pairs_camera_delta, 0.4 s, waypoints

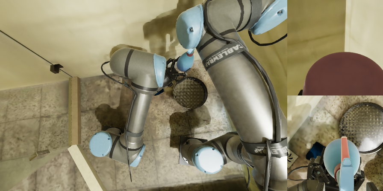R 218 -218 564, 4 26 97, 74 64 -20, 50. L 228 -180 716, 74 -59 -33, -54 -81 24, 81. Camera 1059, -6 -25 -97

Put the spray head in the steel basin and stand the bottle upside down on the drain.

R: position x=+0 y=+1 z=+3 rotation rx=+0.1 ry=+0.0 rz=+0.2 grip=-50 | L: position x=+0 y=+0 z=+0 rotation rx=+0.0 ry=+0.1 rz=+0.0 grip=-39
